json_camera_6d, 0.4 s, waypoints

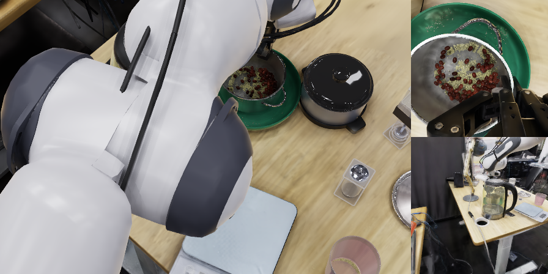R 108 -157 1068, -1 47 88, 45 -78 43, 7. Camera 921, 0 -47 -88
{"arm": {"position": [0.108, -0.157, 1.068], "rotation": [-0.892, -0.403, 0.206, 0.452, -0.784, 0.426], "gripper": 0.007}}

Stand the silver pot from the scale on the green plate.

{"arm": {"position": [0.109, -0.154, 1.075], "rotation": [-0.892, -0.402, 0.206, 0.452, -0.785, 0.424], "gripper": 0.004}}
